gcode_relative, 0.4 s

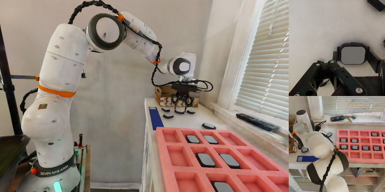R 648 73 25, 0 -1 -100, -66 75 0, 59. Camera 150 -474 286, 39 89 -26, 92 -38 7

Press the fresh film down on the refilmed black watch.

G91 G1 X-0.3 Y0.3 Z11.0 A0.0 B0.0 C0.0 S59.1
